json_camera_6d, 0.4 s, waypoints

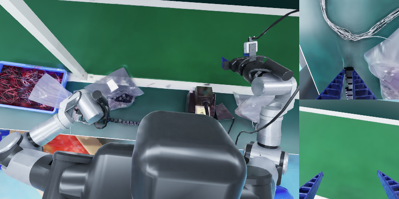R 392 -202 853, -13 -60 79, 98 -17 3, 103. L -216 101 949, 1 27 96, 16 -95 27, 17. Camera 972, 0 -27 -96
{"right": {"position": [0.392, -0.202, 0.853], "rotation": [-0.117, -0.778, -0.617, 0.985, -0.171, 0.029], "gripper": 0.103}, "left": {"position": [-0.216, 0.101, 0.949], "rotation": [-0.987, -0.155, 0.050, 0.162, -0.949, 0.270], "gripper": 0.017}}

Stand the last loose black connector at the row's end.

{"right": {"position": [0.392, -0.202, 0.853], "rotation": [-0.117, -0.778, -0.617, 0.985, -0.171, 0.029], "gripper": 0.103}, "left": {"position": [-0.220, 0.106, 0.966], "rotation": [-0.991, -0.130, 0.043, 0.136, -0.953, 0.269], "gripper": 0.004}}
